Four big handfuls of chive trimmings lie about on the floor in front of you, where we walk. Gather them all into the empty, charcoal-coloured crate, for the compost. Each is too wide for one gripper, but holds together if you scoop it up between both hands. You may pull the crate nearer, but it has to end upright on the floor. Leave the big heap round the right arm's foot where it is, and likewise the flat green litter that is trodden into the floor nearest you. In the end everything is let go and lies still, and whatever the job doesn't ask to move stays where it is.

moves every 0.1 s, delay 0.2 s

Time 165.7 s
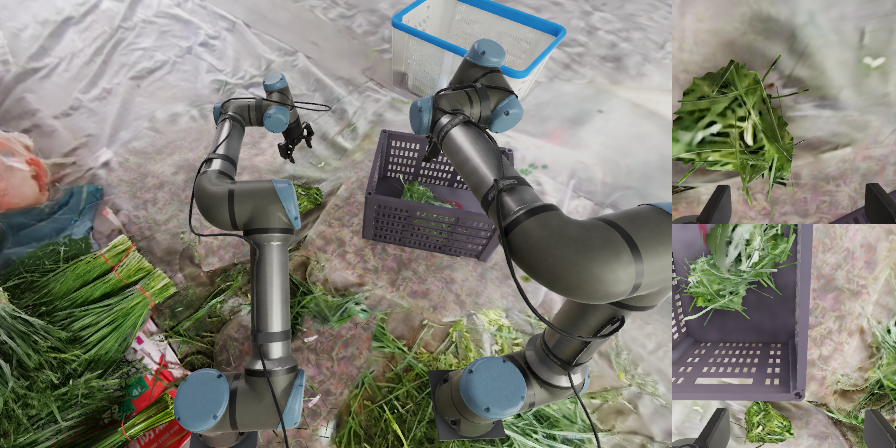C556 R560692441480598505477500403088 L459765501518598498570488570088

L458557510502510500500
L474536505501506500500
L489517502501503500500
L497506500
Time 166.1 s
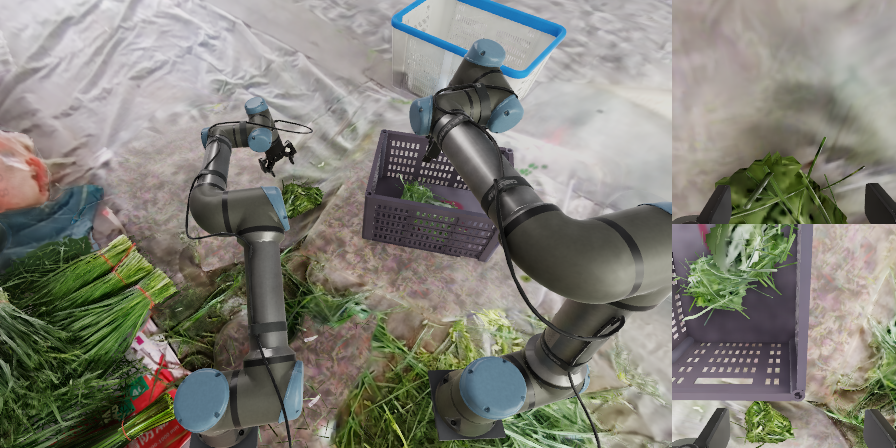C556 R560692441480598505477500403088 L443786506518598498579486560088

L499503499
L499498501
L499498501
hold
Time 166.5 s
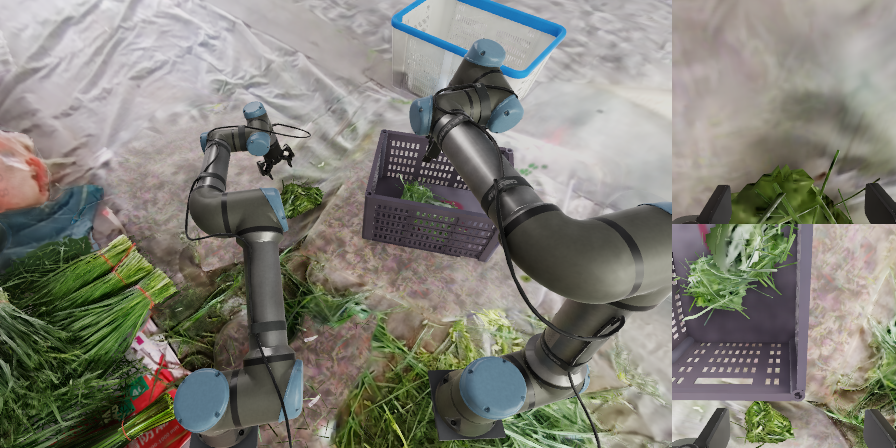C556 R560692441480598505477500403088 L442788506518598498580486559088

R497502503500501500500
R490510511499503499500
R478523523499506498500
R464538533499508497500
R452549540500511496500
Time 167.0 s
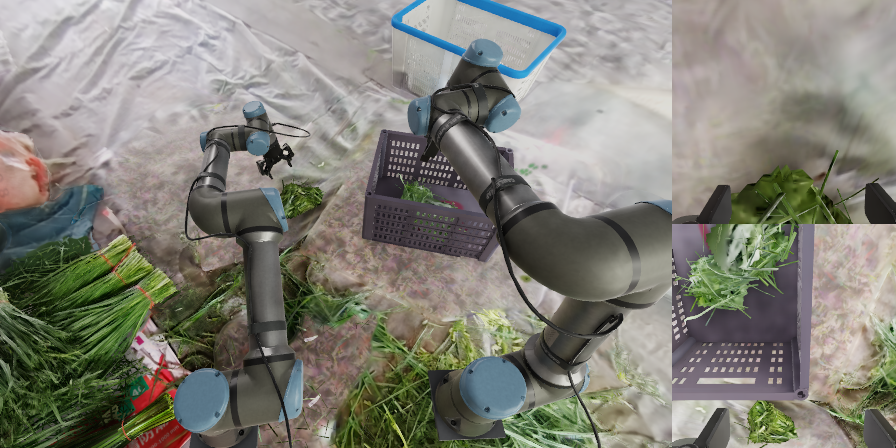C556 R557695444481598505474500403088 L442788506518598498580486559088

R441559544501513496500
R432569544502515496500
R424578541502516496500
R418585536503518496500
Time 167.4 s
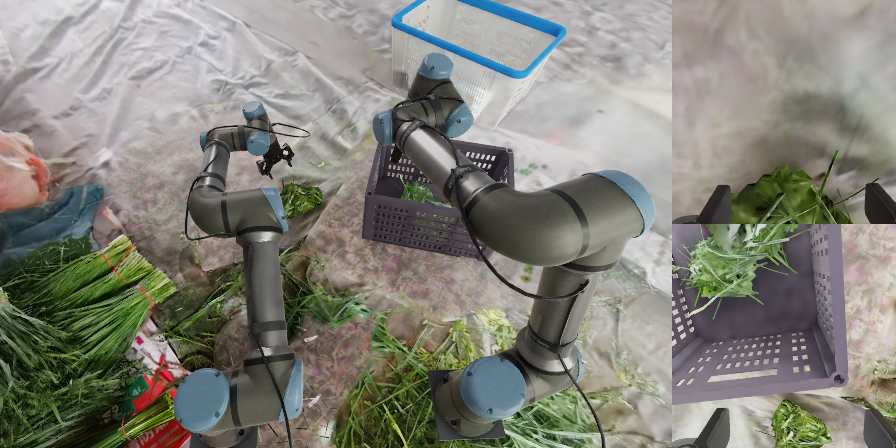C556 R537715459487599509459503409088 L442788506518598498580486559088

R414589529504518497500
R414591520505518499500
R416590512505517500500
R422587504505517500500
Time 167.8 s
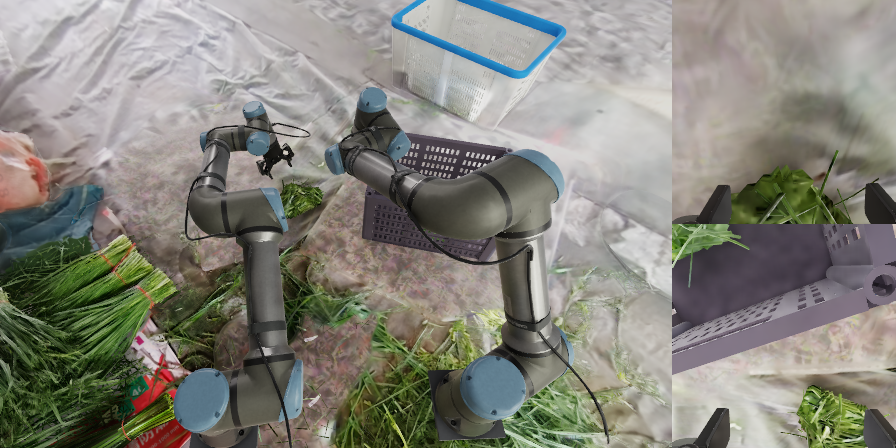C556 R507746470493598516440509420088 L442788506518598498580486559088

R430581497505515501500
R440573492505513501500
R452560490504511502500
R464546491503508501500
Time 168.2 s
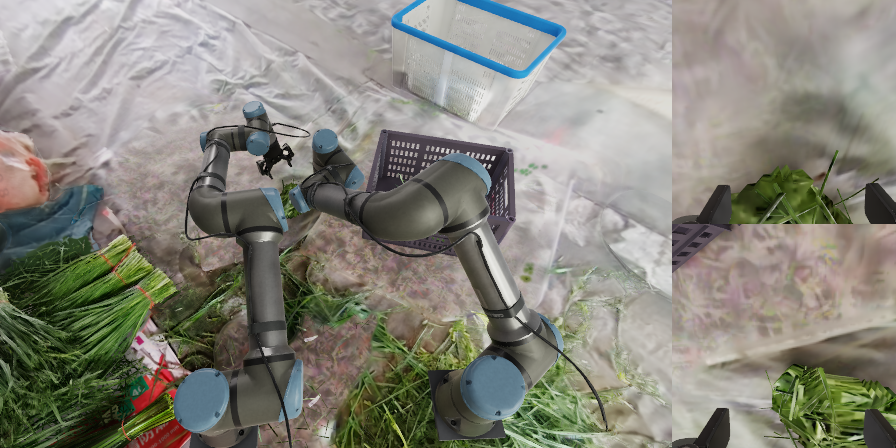C556 R481775470496597524425513435088 L442788506518598498580486559088

R478529493502505501500
R490515496
R498506498
R500504498
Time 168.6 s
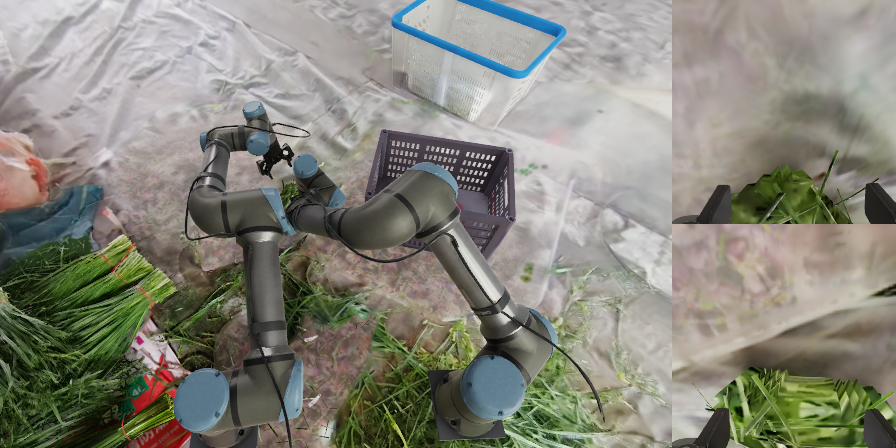C556 R471787468496596528420514441088 L442788506518598498580486559088

R500503498
R500503498
R500503499
R500503499
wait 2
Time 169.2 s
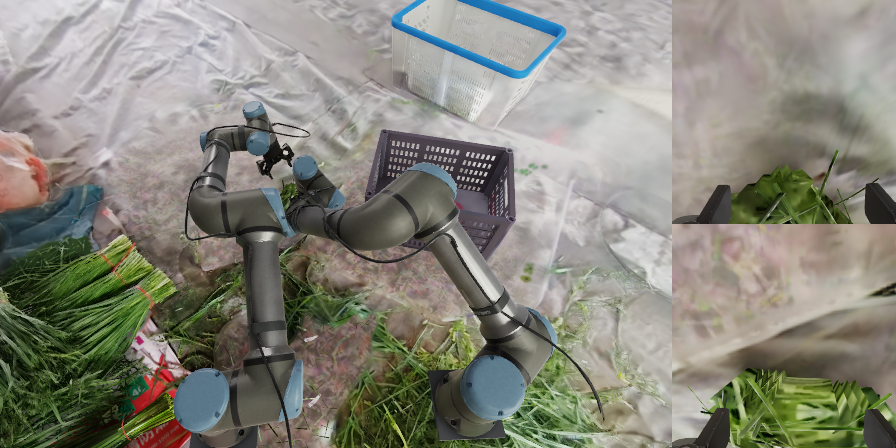C556 R471788468497596527420514441088 L442788506518598498580486559088

hold
R500504500500500500460 L500504500500500500460
R500508500500500500460 L500508500500500500460
R500511500500500500460 L500512500500500500460
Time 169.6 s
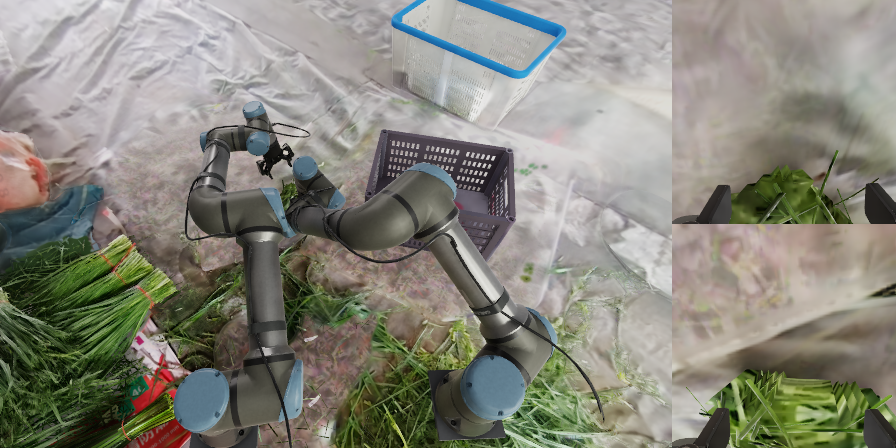C556 R471788468497596527420514441088 L442788506518598499580486559086

R500511500500500500473 L500516499499500500474
R500510501500500500489 L500516499499500500489
R499509501 L500514499
R499509501 L500514498
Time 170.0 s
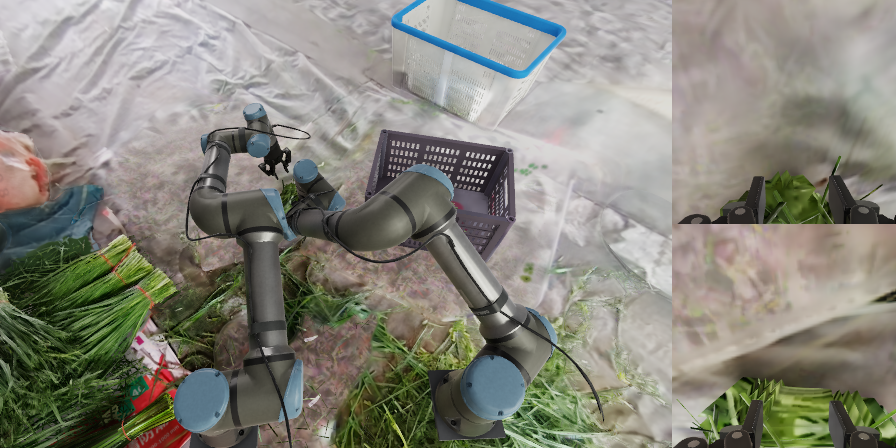C556 R471792467497596527420514441045 L442791506518598499580486559044

R500510500 L500514499
R500510500 L500516498
R500510500 L500515499
R500511500 L500515499
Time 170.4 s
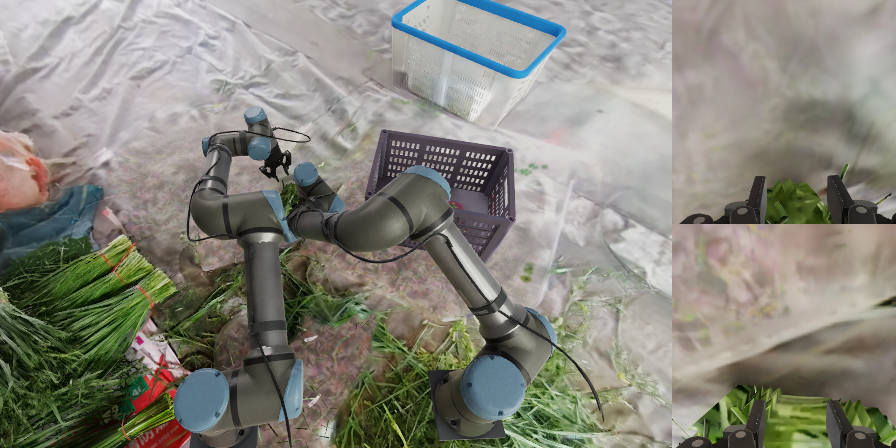C556 R471796468497596527420514441044 L442795506518598499580486559044

R499510501 L500515498
R499509501 L500514499
R499509501 L500514499
R499510501 L500515499
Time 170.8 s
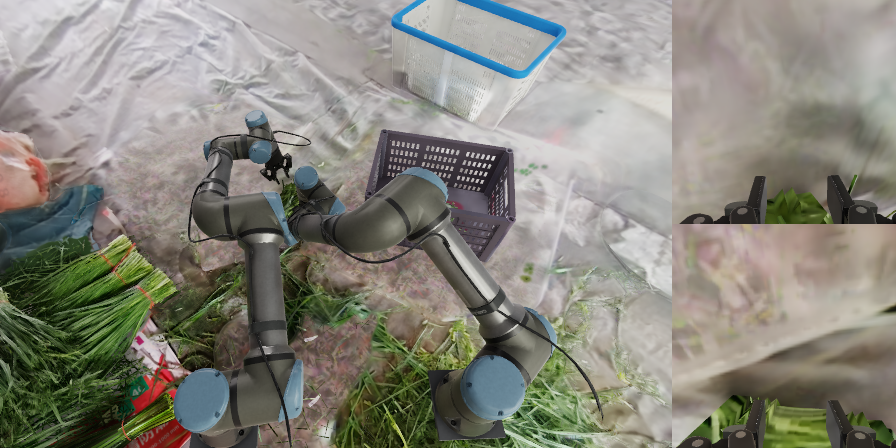C556 R471799467497596527420514441044 L442798506518598499580486559044

R499510501 L500514499
R500510501 L500514499
R500510500 L500514499
R499508501 L500513498
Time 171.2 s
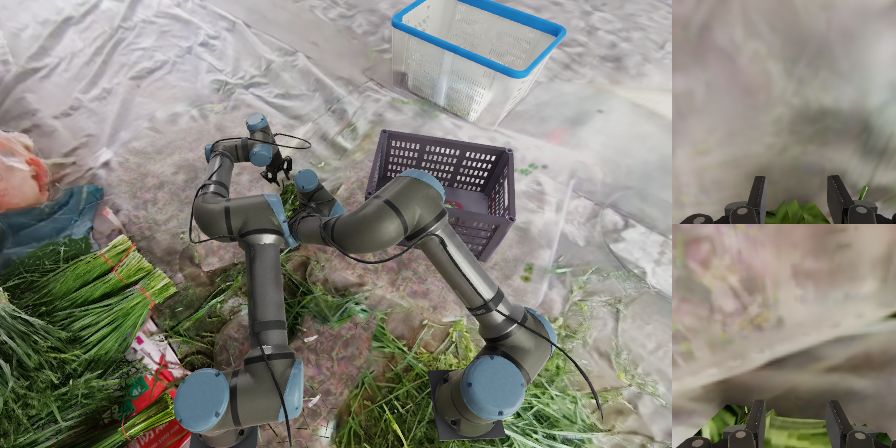C556 R471803468497596527420514441044 L442802506518598499580486559044

R499506501 L500510498
R498504502 L501509497
R498504502 L502509496
R497503504 L502507496
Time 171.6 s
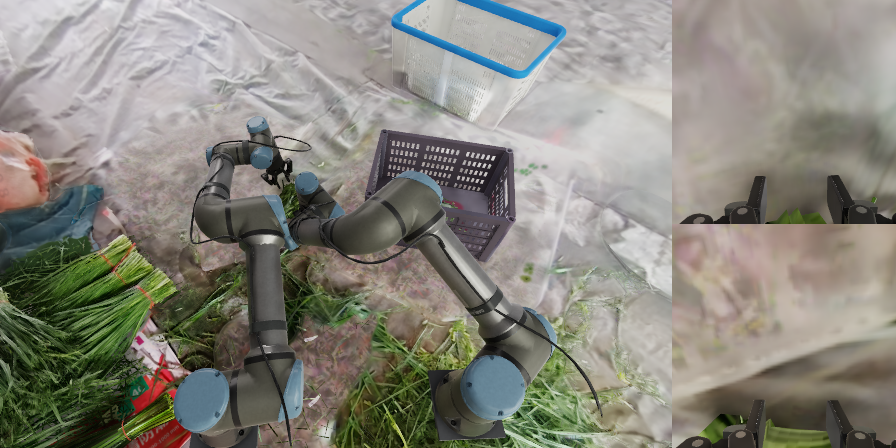C556 R471806468497596527420514441044 L442805506518598499580486559044

R498502504 L503506495
R497501504 L504503496
R498501504 L504501496
R497501505 L504500496
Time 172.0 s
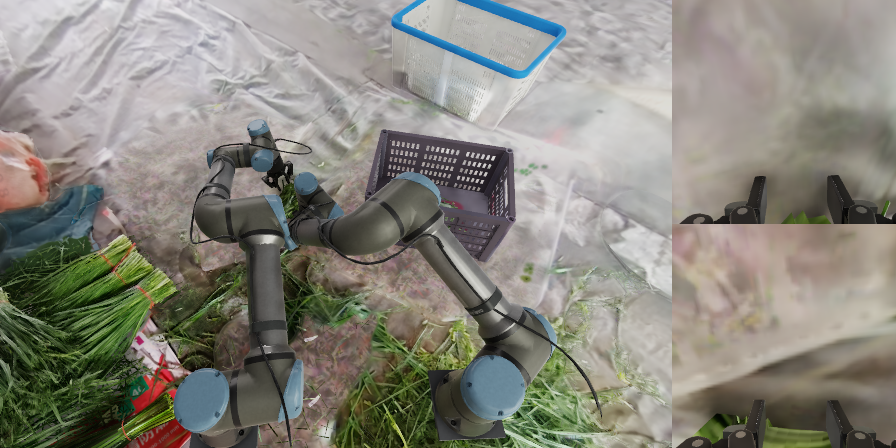C556 R470807469497596527420514441044 L443807504518598498580486559044

R498500505 L504500496
R498500505 L504500496
R498500505 L504500496
R497500505 L503500495
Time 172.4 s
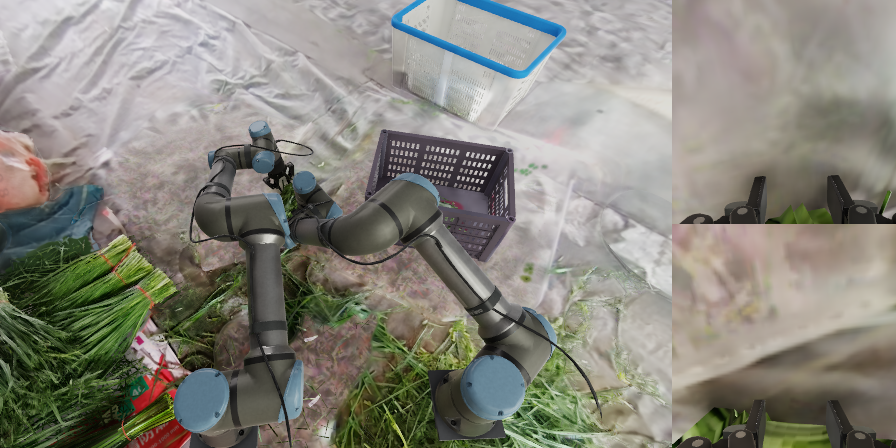C556 R469807470497596527420514441044 L444807503518598498580486559044

R498500505 L504500496
R498500505 L504500496
R498500505 L504500496
R497500505 L504500496
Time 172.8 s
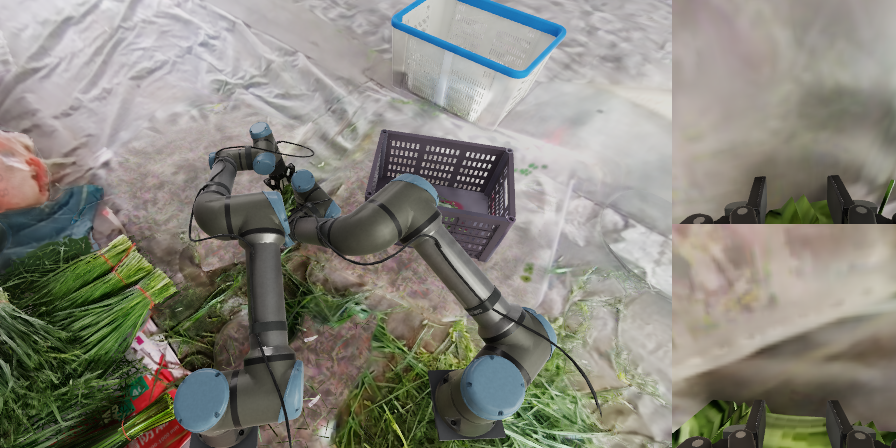C556 R468807472497596527420514441044 L445807502518598498580486559044

R498500505 L504500496
R498500505 L504500495
R497499505 L505501494
R500500500 L500500500
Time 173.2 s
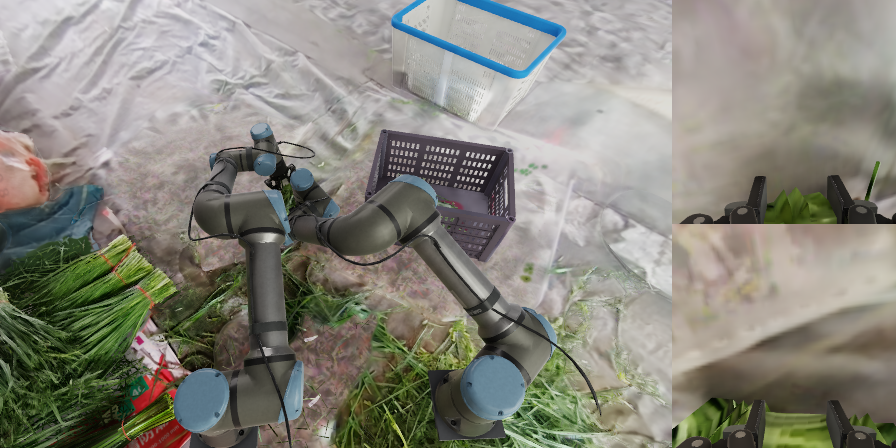C556 R467808473497596527421514441045 L445807501518598499580486559044

R500500500 L500500500
hold
R497496503 L500503497
R499496502 L503501496
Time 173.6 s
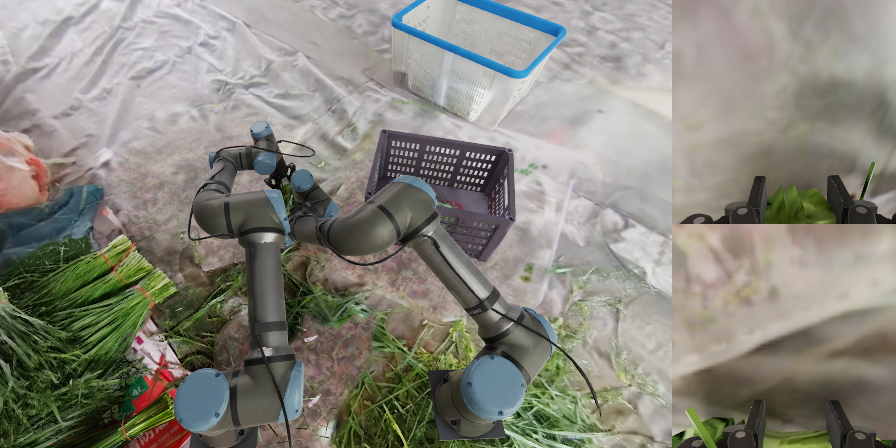C556 R467808473497596527420514441044 L445806501518598499580486559044

R498494503 L504499495
R498490503 L504494495
R498486503 L504490497
R498488503 L503492498
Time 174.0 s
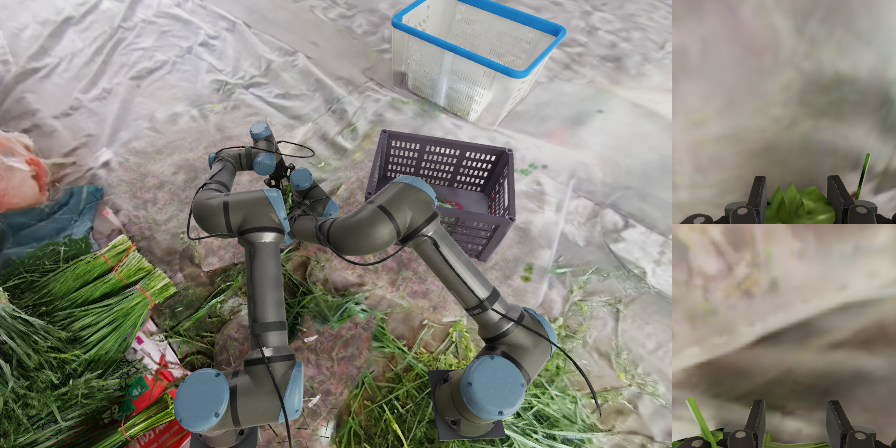C556 R466807474497596527421514441044 L446805500518598499580486559044

R499492502 L502497499
R500496501
R500497501 L501501499
R499497502 L501501499
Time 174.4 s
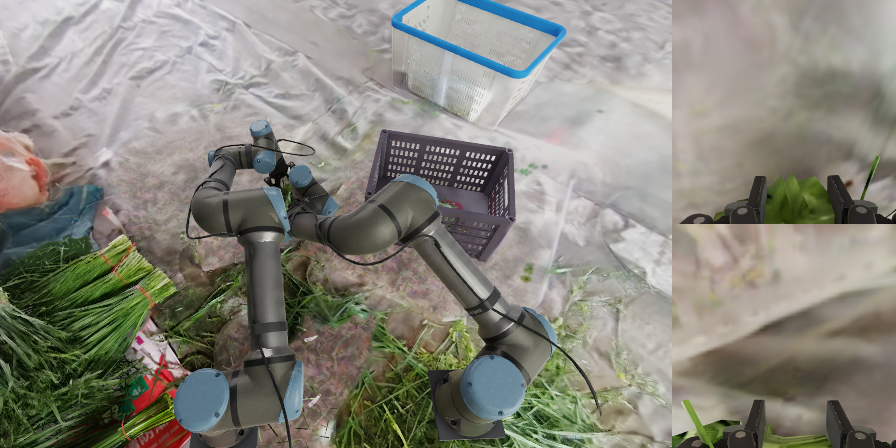C556 R466805474497596527420514441044 L446803500518598499580486559044

R499496502 L501501499
R500498501
hold
hold
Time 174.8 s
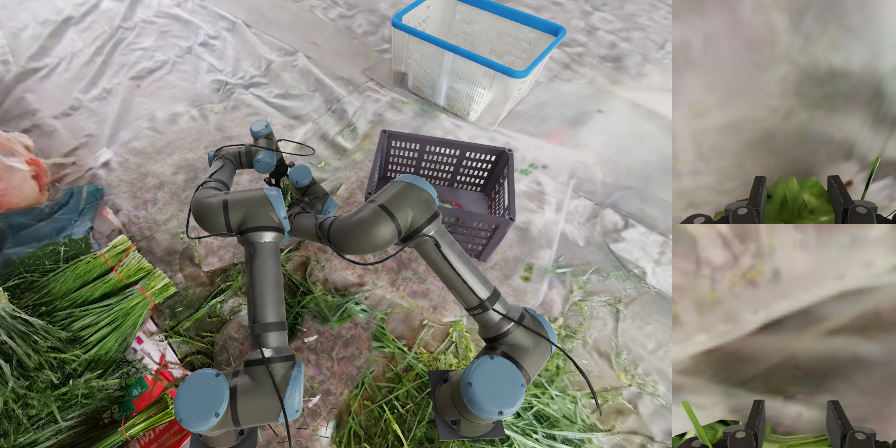C556 R466804474497596527420514441044 L446803500518598498580486559044

hold
R499499501 L501500498501500500500
R499499502 L502500497
R498499503 L503499497
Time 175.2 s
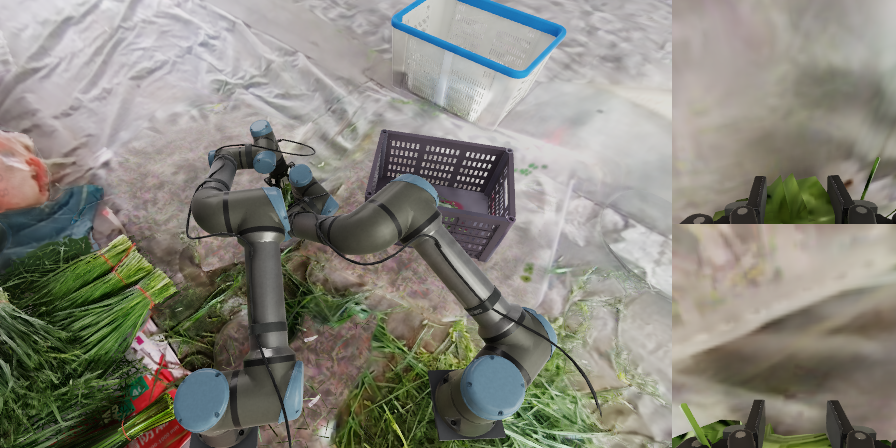C556 R466804474497596527420514441044 L446803499518598498580486559044

R498500503 L503500498
R498502502 L503500497
R499503502 L502500497
R499503501 L502500498
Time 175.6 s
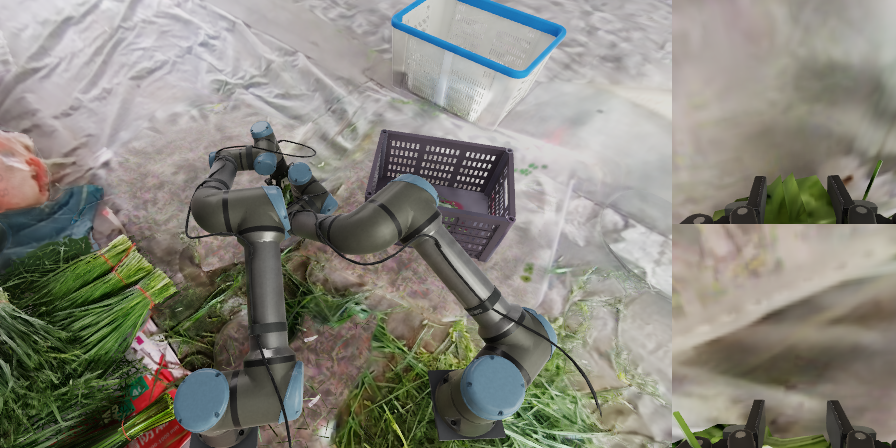C556 R465803476497596528420514441044 L447803499518598499580486559044

R499503501 L502500498
R499503501 L502500498
R499503501 L502500498
R499501501 L502499498
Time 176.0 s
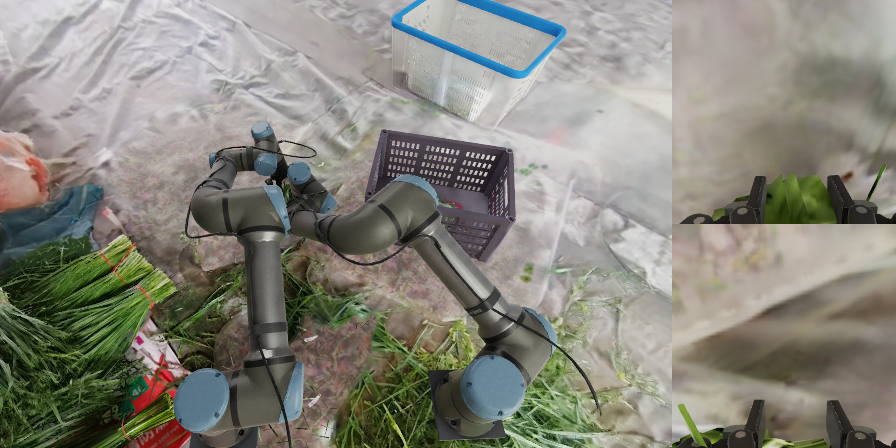C556 R464803476497596528420514441044 L447803498518598499580486559044

R499499501 L503497497
R498497502 L503495497
R500500500 L500500500
L500500500
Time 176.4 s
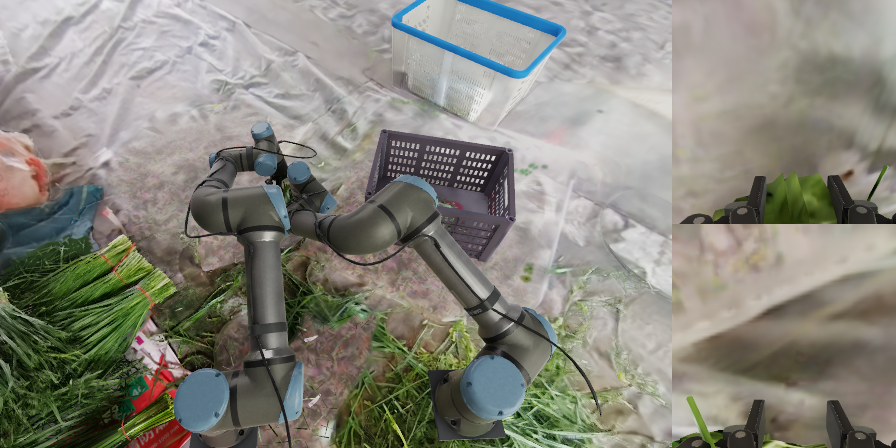C556 R465803476497596527421514441045 L447802498518598500579486559044

R501500499 L500502500
hold
hold
hold
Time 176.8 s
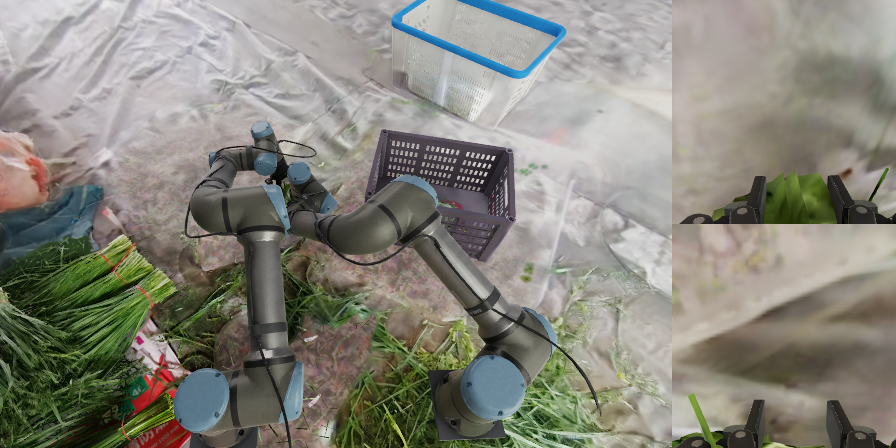C556 R465803476497596527421514441045 L447802498518598499580486559044

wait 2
R499497500 L499497500
R499495500 L499493500
R499494500 L499490500
R500494500 L499488500
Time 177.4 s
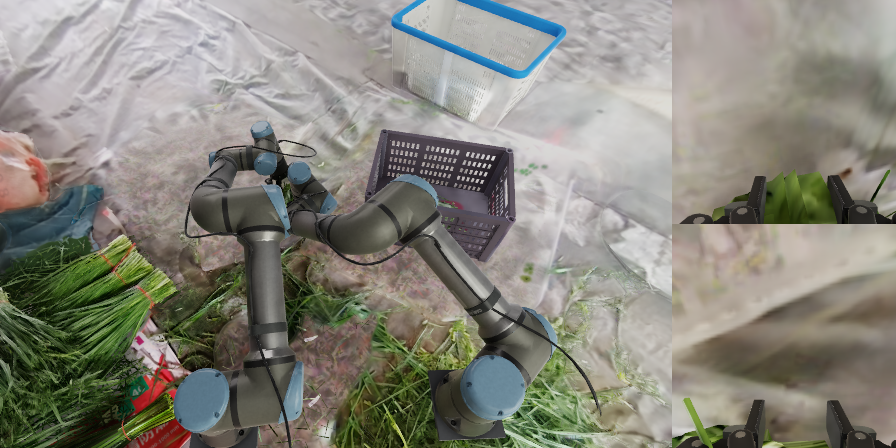C556 R465802476497596527420514441045 L447801498518598499580486559044

R500494500 L499488500
R500494500 L499487499
R500496500 L499491500
L499495500
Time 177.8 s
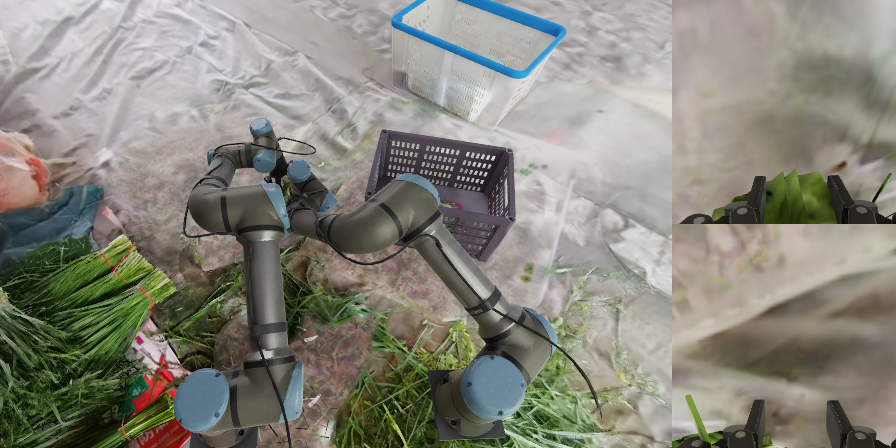C556 R465800476497596527420514441045 L447798498518598499580486559044

hold
hold
hold
R499496500500499499500 L501496499500499500500
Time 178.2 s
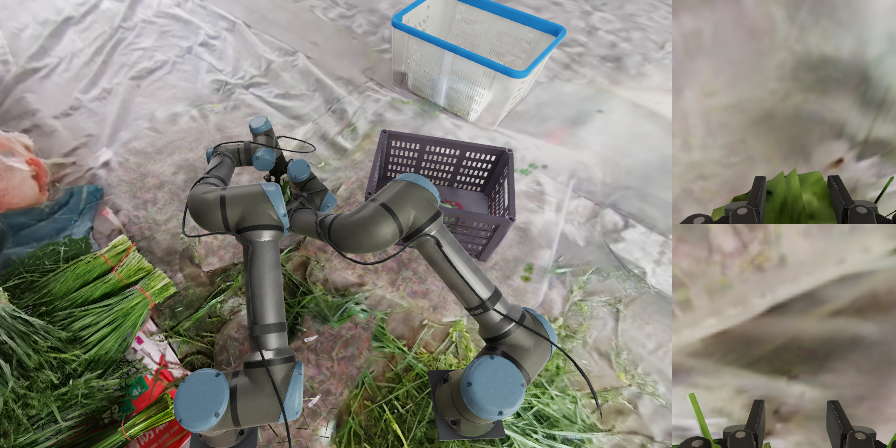C556 R465800476497596527421514441045 L447796498518598499579486559044

R499492501500498499500 L501492499500497500500
R499486501 L501485499
R498481502 L501481500
R502475501500499500500 L504475499
R505471501500498500500 L507471498500499500500
R517462502500495500500 L517462497500496500500
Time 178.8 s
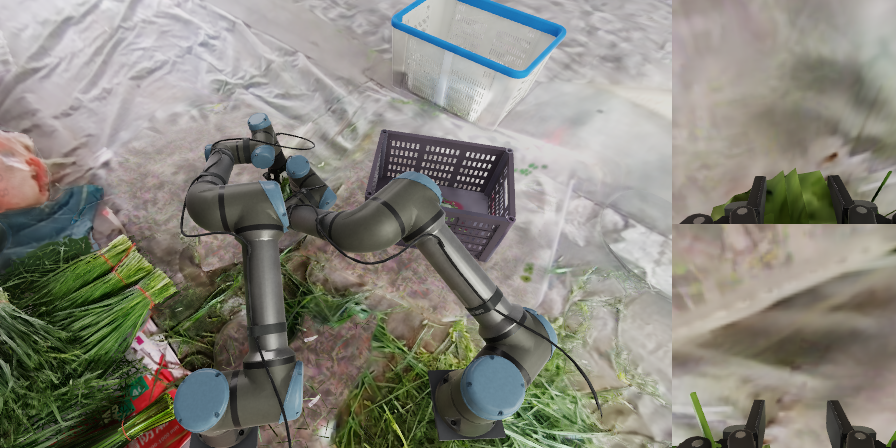C556 R465794476497596527422515439044 L447791498518598500578486561044

R526457503500493501500 L524457497500493500500
R535453504500490501500 L532452496500490500500
R536452505500490501500 L533451496500490500500
R537451505500489500500 L534450496500489500500
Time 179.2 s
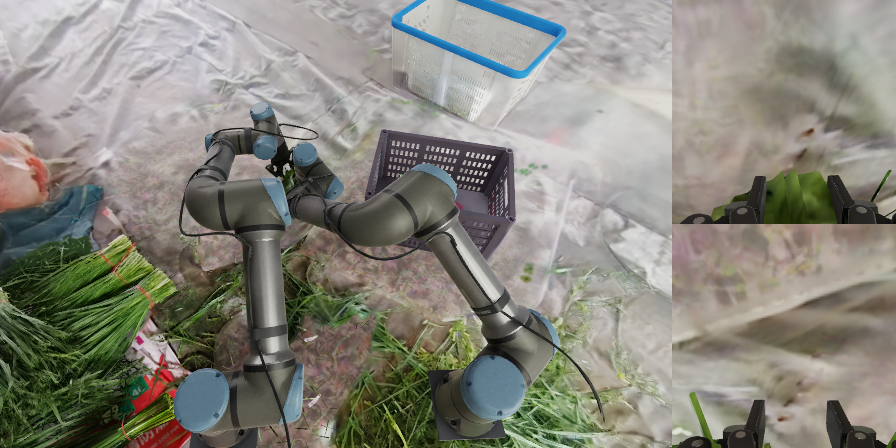C556 R473779477495596526427514433044 L454776497517598501573486567044

R537451505500489500500 L535450496500490500500
R538452505500489500500 L535449496500490500500
R537452504500490501500 L536448497500490500500
R538453503500490501500 L537449496500490500500
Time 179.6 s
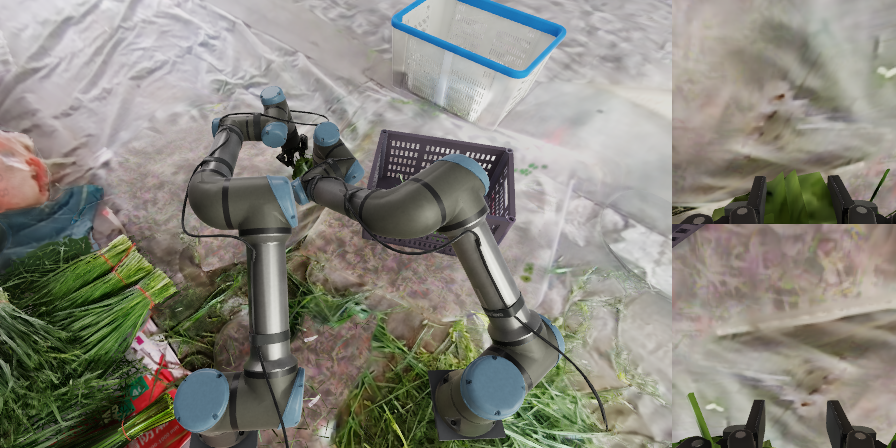C556 R488761479491596525437514424044 L465759496517599504563486576044

R539453503500490501500 L538450495501490500500
R541455501500490500500 L539452493501490499500
R542456500500490500500 L541453492501490499500
R544459497501490499500 L545455491501491499500
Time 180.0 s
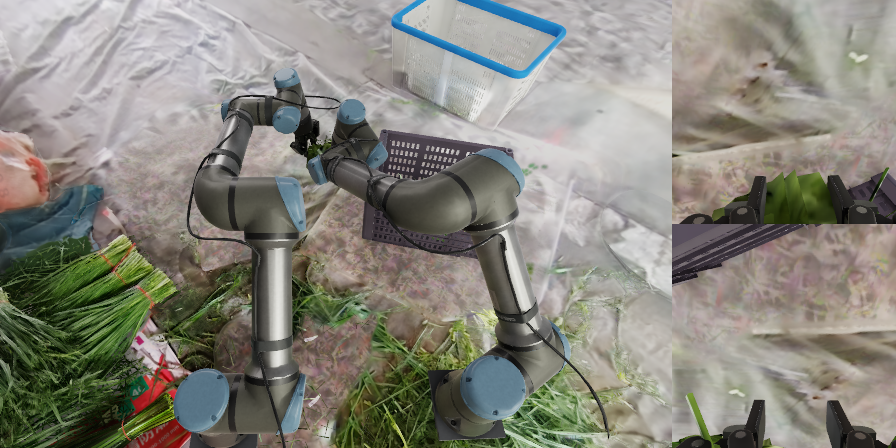C556 R502744481487596524447514416044 L478742494516599506553486584044

R546461496501491499500 L546457490501492499500
R548464494501492499500 L548460488502493499500
R549466493500492500500 L549461487502493499500
R550467492501492499500 L550462486502493499500
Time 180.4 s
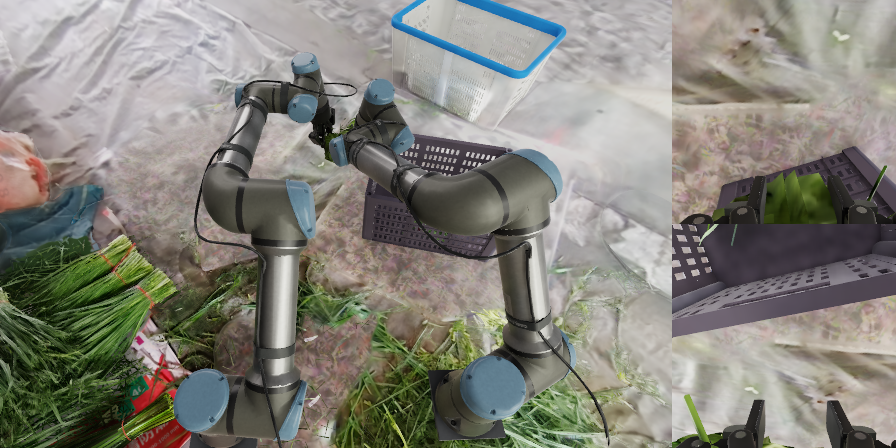C556 R519729480486596524457515411044 L494728490516598508543485589044

R549467491501493499500 L550463486501493499500
R550467491501493499500 L551463486502493499500
R549467491500493499500 L551463487502493499500
R547470492501493499500 L549465487502493499500
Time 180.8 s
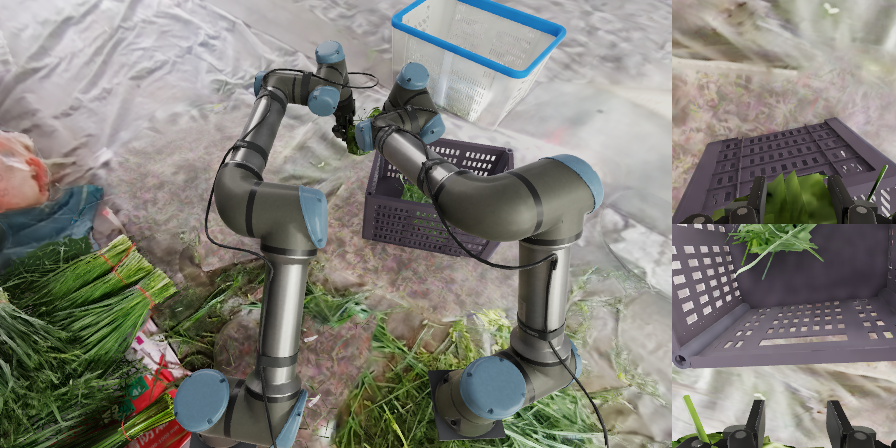C556 R538716478485596524465517408044 L512715486516598511535484592044

R544471493501493499500 L545466488502493499500
R534477494501494500500 L537476489501495499500
R526482494500495500500 L530481492501496499500
R512490497 L517490496
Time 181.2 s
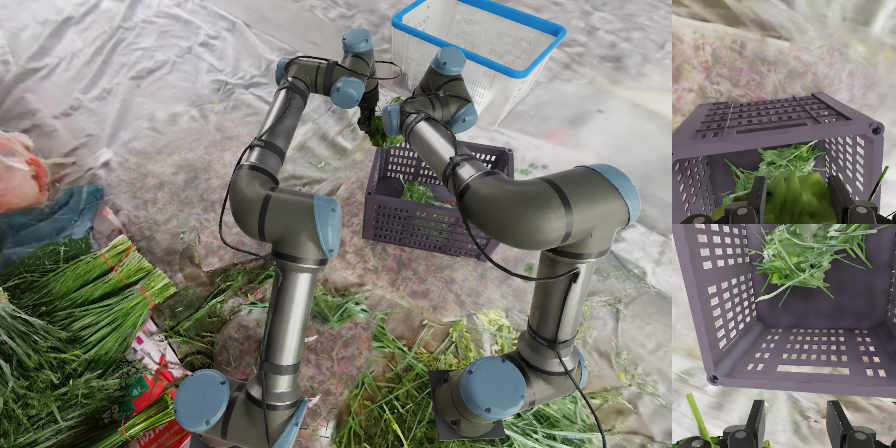C556 R555706475484596524474519405044 L529703481516598515526481595044

R504496498 L509496499
R498501500 L502500500
R498502499
R498501499
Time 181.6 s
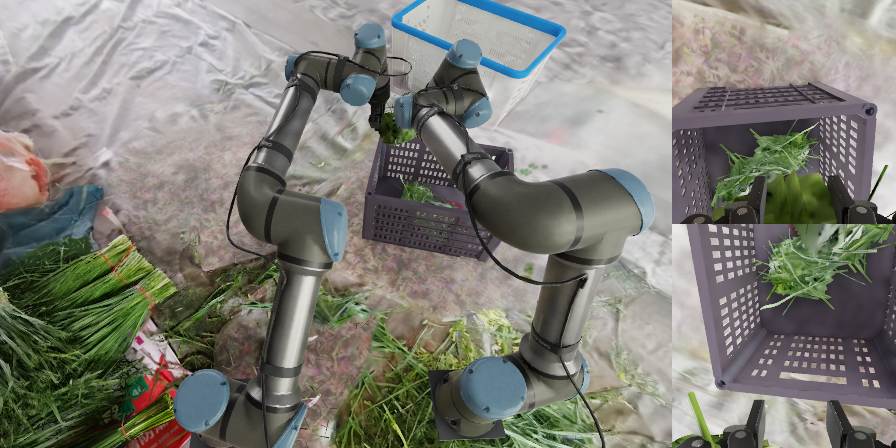C556 R559703475483596524475519405044 L533701480516598515525481595044

R498501500 L502499500
R498501500
R498501500
R498502499
R498502499
R499506500 L503502500
R500509502500498501500 L505506501501498500500
R502512503 L506509501
R502513503499497501500 L506509501501497501500
R502513502499497501500 L505506500
R502513502499497501500 L505507500500497501500
R501513502500497501500 L506509500
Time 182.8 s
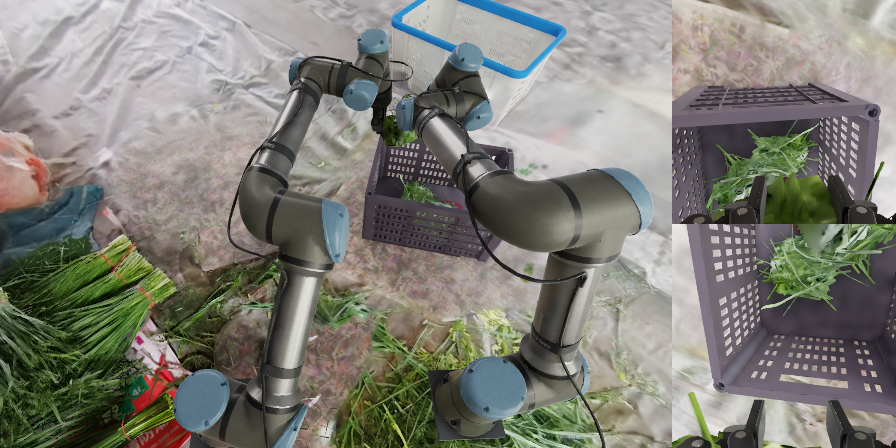C556 R560706476482596523478519404044 L534704480515598516522481596044

R502513502 L506509501500497500500
R502514502500497501500 L506509501
R502514502 L506510501501497500500
R502514502499497501500 L506509501
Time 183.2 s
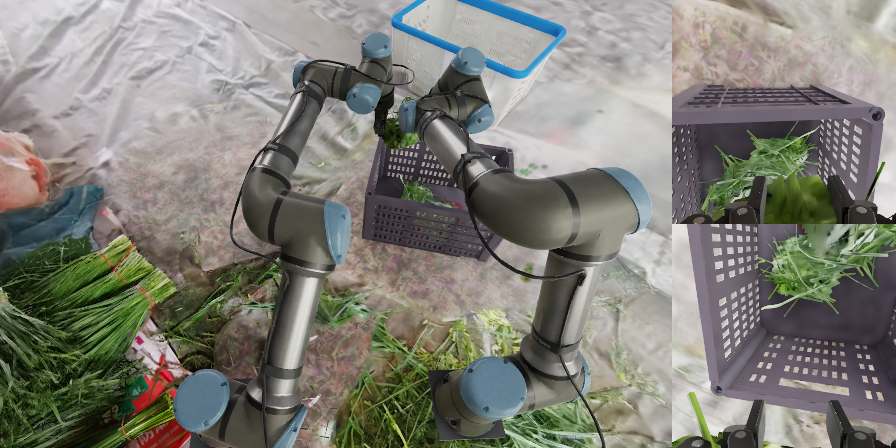C556 R562709477480595523481519404044 L535708480514598516519481596044

R502513502499497500500 L506509501501497501500
R502513503499497501500 L506508501
R502513503500497501500 L506510501500497501500
R501513503 L506510500
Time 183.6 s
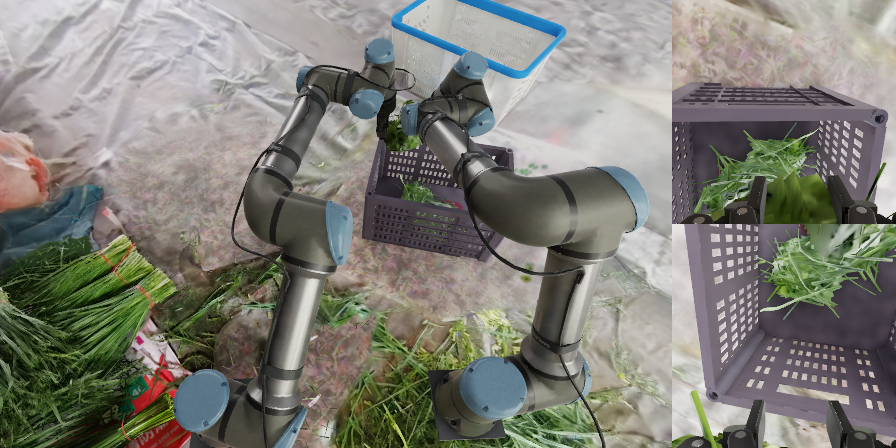C556 R563713478479595522484519403044 L537711481512598518516481597044

R501513502500497501500 L505510500500498500500
R502514502 L505509501501498500500
R502514502499497501500 L506508501
R503513502499497500500 L506507501501497501500
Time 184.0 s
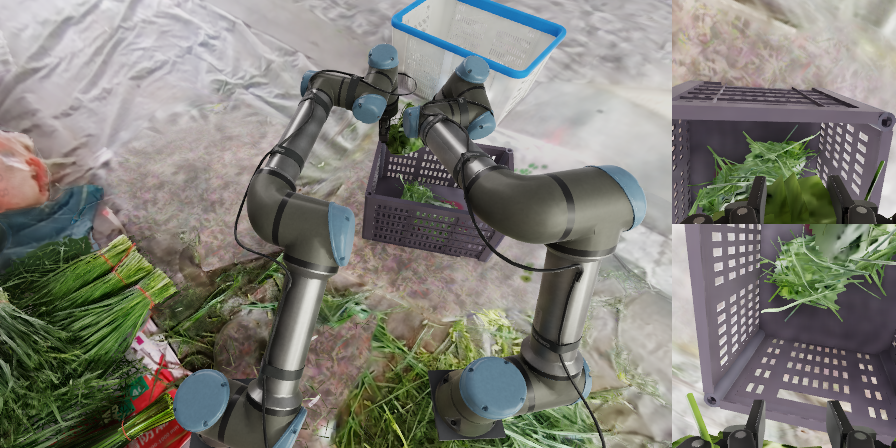C556 R565716479477595522486520403044 L538715481511598518513481597044

R502513502499497501500 L506510500
R502513502500497501500 L506510501500497501500
R501513502 L506509501
R502513502500497501500 L505509501500497500500
